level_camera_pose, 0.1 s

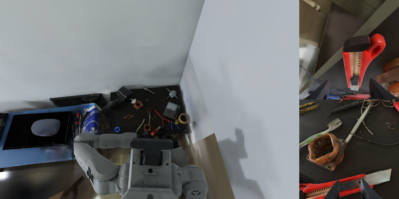R 98 1285 265, -55 58 60, 83 26 50, 25. L 33 1317 221, 35 89 29, -65 1 76, 47. Camera 1362, 2 91 41, 100 -2 0
R525821316445558560583526550025 L508829305535589529435501576047

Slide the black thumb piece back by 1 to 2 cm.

R528814315445557561583526550045 L505819312534590529434501575047
